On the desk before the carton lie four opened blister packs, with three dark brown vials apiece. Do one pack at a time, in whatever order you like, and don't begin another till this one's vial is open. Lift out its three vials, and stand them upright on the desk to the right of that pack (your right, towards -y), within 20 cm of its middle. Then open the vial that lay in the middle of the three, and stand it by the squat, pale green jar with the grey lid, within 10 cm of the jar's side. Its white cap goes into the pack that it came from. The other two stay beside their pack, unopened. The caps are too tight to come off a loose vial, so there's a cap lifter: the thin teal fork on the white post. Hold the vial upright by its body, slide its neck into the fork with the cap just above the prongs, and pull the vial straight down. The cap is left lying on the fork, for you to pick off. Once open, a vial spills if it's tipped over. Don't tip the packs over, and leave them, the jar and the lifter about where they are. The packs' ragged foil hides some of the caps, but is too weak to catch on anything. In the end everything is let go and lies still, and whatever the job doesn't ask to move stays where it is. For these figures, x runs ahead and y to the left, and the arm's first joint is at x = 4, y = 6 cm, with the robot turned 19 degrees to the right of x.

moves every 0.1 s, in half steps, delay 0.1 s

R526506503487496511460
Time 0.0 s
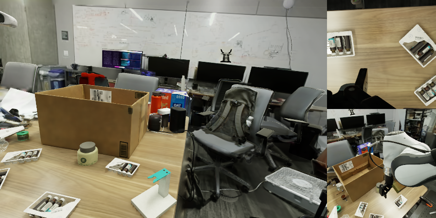C516 R383534346496600498403496526082e413427237

R554512504477490521460
R572528506470488524460
R580540512469488527460
R574548514471488526460
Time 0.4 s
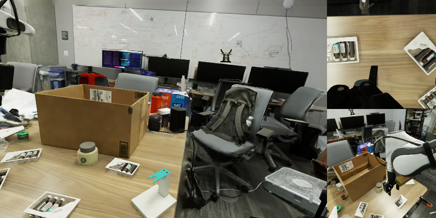C516 R391537346490599490403492523057e414426242

R565558514471490523470
R559562515475490521479
R557564516477490521488
R538544512483492515500
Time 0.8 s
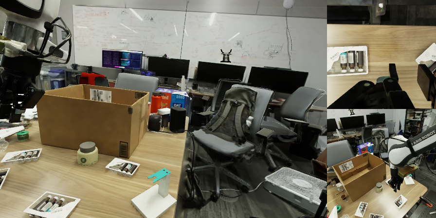C516 R402546347481596477403486520023e417424256

R536546513485494514500
R536552513485494514500
R545562513484492517500
R536548513487494513500
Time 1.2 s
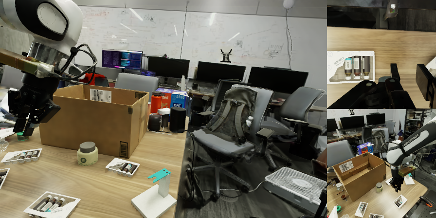C516 R408554347477592470403482518022e419424269

R537556515487496513500
R535564516488496513500
R539574516487494515500
R530558516492496511500
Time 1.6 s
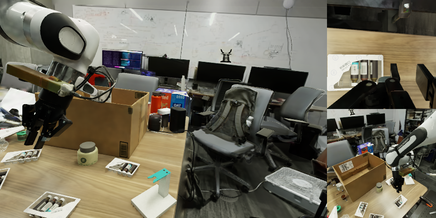C516 R414563347473589463404478517022e422427281

R531564518492496511500
R530572519492496511500
R532582520491496513500
R525564519494496510500
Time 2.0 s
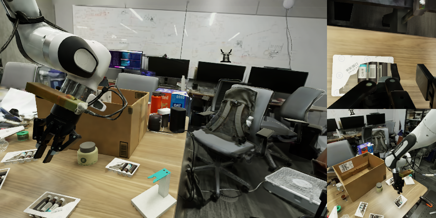C516 R418573347470586458405475516022e425431292

R525570519494498510500
R523576520494498510500
R522580518492496511500
R520568517494498510500
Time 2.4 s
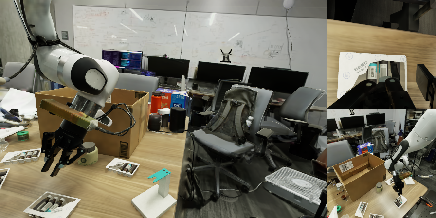C516 R422584348468582453405472516022e428437303

R518564518496498509500
R515554517497498508500
R513546516497498508500
R510540515499500507500
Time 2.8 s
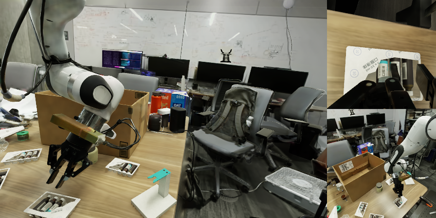C516 R424593348466580450406470516022e431443312

R510534515498500505500
R509528513
R507524514
R508522512501500506500
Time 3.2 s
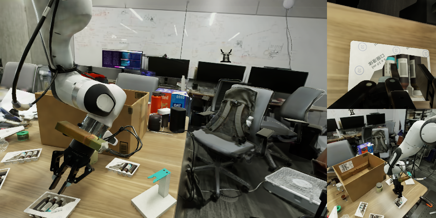C516 R425598348465578448406469516022e433448316

R508520512
R508520512
R506514513
R504510512
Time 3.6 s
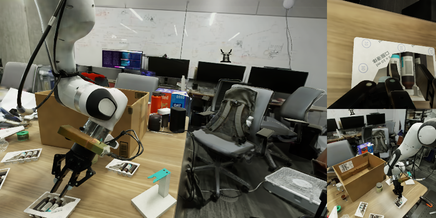C516 R425601349465577447407468516022e433450318

R504504512
R504502512
R503500510
R503500510
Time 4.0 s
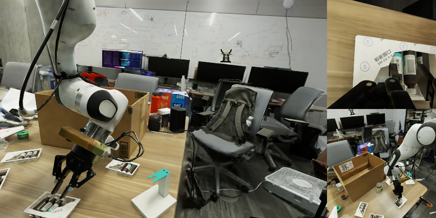C516 R426602349465577447407468515022e434451319

R502500508
R499500507
R497502504
hold
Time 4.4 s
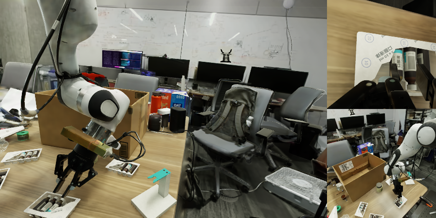C516 R426602350464578448407467515022e434451319

hold
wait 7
R499514494497496499500
R496526488497494499500
R496532487499492498500
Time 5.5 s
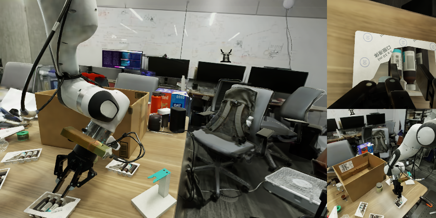C516 R425602350463577448407466515022e434452320

R499536485499494498500
R501532484499494498500
R503522487
R504514491
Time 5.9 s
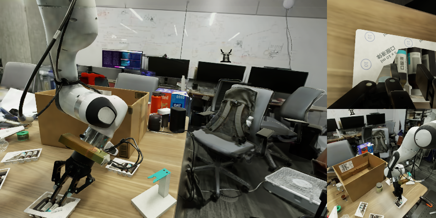C516 R425607348464577448407466514022e435454322

R504506494
R504502496
R503500496
R503500496
R504500496
R504500496
R504500496
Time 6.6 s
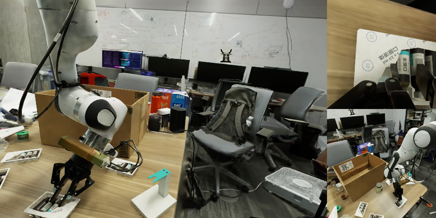C516 R424608348464577447407466514022e435455322

R504506494
R504510494
R503514492
R503516492
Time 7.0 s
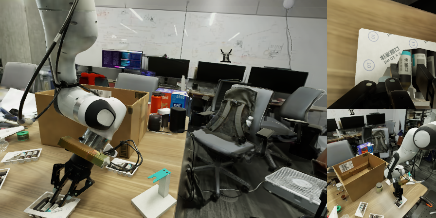C516 R425609347465577447407466513022e435455323

R502518495
R503518496
R501514497
R502508499
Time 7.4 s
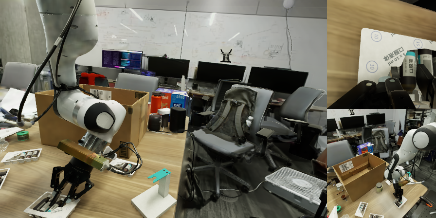C516 R425611347465577447407467513022e435456323

R502508499
R502508499
R502508499
R502508499
R502508499
R502508499
R502506499
R503506501500500500478
R503506501500500500478
R502506499500500500480
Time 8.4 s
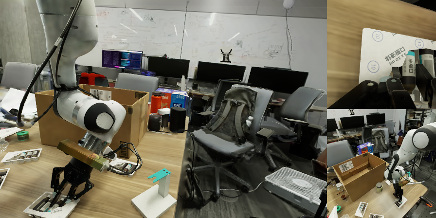C516 R425611347465577447407467513018e435456324

R503506501500500500482
R504486496500500500482
R508464489500500500482
R508448489
R508432489
R505422488501508493490
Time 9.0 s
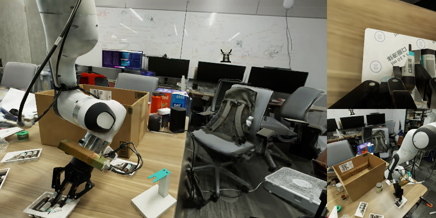C516 R425610347466578447406467512017e435455323

R503416487502516486490
R504422485504528473490
R504432485507536465490
R501442484509540460490
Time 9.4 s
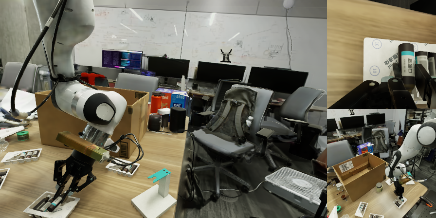C516 R427604347468581451405473518017e433450318

R500448482511542459490
R502450481511544459490
R504452482510546457490
R508454480510546457490
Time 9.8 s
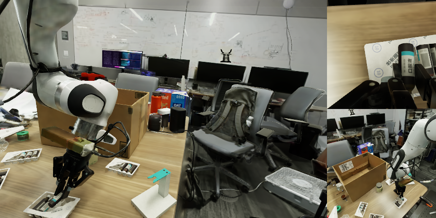C516 R428601347477589461406491534017e428442311

R511456481510546457490
R511460481511546459490
R511462481511546459490
R511464481512546461490
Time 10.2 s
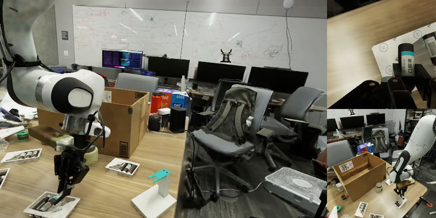C516 R431598347490594469415508552017e423437305

R509466482512546461490
R510468484513546460490
R510470484513546460490
R510474484514546462490
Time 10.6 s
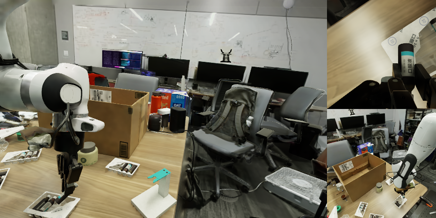C516 R434597347505597474430522568017e420435302

R510476484512546462490
R510478484512546462490
R511480486514546462490
R513484485514546462490
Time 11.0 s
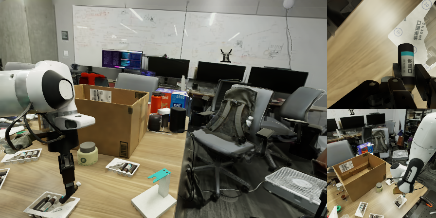C516 R436595346521595478450530581017e415434300

R514488484514548462490
R516492483512548461490
R521494483508548458490
R522496487509546455490
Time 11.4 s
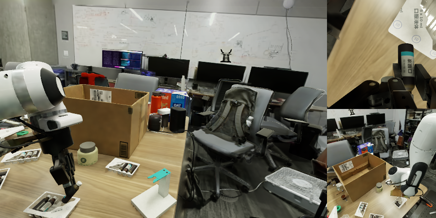C516 R438595346534592479473530592017e411434300

R525498492509546455490
R526500494511544454490
R527500496511544454490
R527502496510544453490
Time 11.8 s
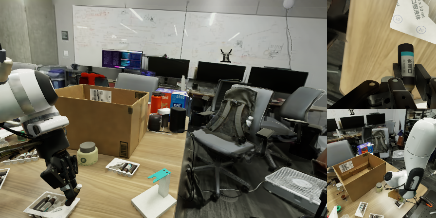C516 R440596344546585475499528596017e403438303

R527502496510544453490
R524504495510546453490
R520506495511546454490
R516510492511548454490
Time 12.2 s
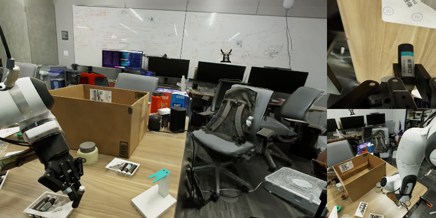C516 R444597344558575470522521595017e395444308

R513510491511548454490
R509514491511548454490
R504516491511546454490
R500524491506536468490
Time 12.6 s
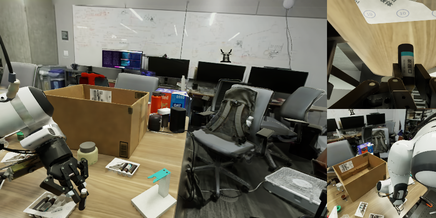C516 R446599344566564461544508589017e386452313

R496528491503524479490e448564521
R495520489501516488490e457548508
R494514487500512491490
R493510490500510496490
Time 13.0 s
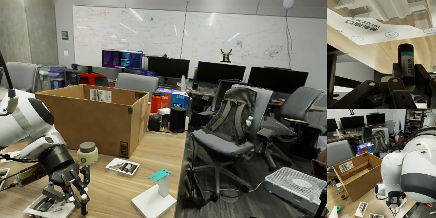C516 R447604344569558457552501585017e379461317

R493508490499508498490
R496506491498510501490e481516498
R495506489498510501490e480516496
R493508490499508503490
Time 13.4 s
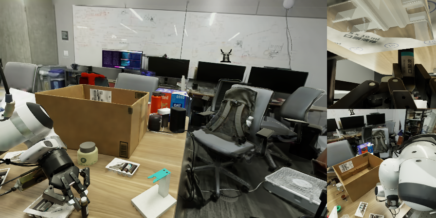C516 R447606344570557456553500585017e376465317

R493510490
R493512490499506503490
R493510490499506503490e487510497
R493510490499506503490e490510498
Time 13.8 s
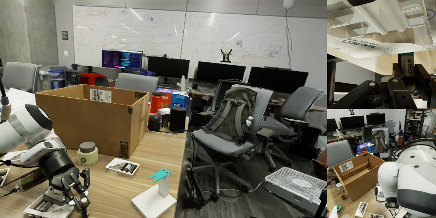C516 R447607344570556456553499585017e374467317

R493510490498506505490
R492510488498506505490
R492510488498508505490
R492510488500508504490
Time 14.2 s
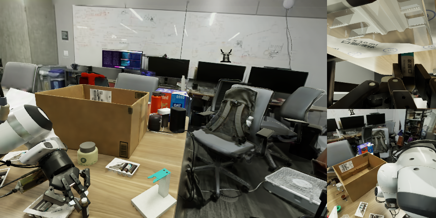C516 R447607345570556456553499585017e373468316

R492510488500508504490
R492510488500506504490
R494506492500506504515
R495504494500506504515
R496502497500506504515
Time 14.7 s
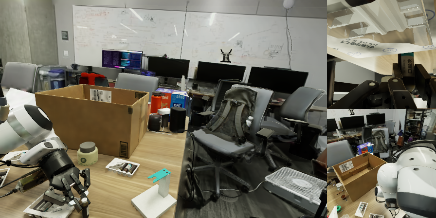C516 R447607345570556456553499585020e373468316

R498496496498508505509
R482480504498508505500
R465466511498508505500e493480481
R454458512499516507500e501470479
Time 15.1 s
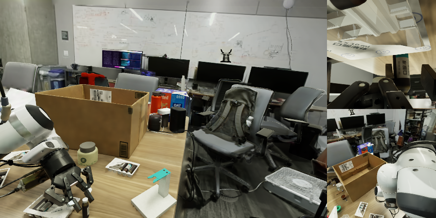C516 R448607347571557457553498585032e373468316

R447452506501524511500
R450460494502536517500
R455468487505548524500
R459474480507554528500
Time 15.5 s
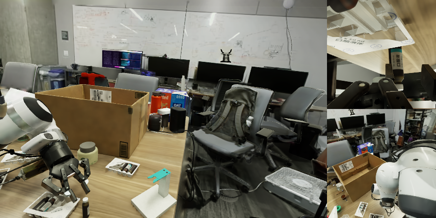C516 R443603350566559454559497581032e372466315

R460478482507558532500
R455480482508560534490
R447480484508560534490
R439482486509560536492
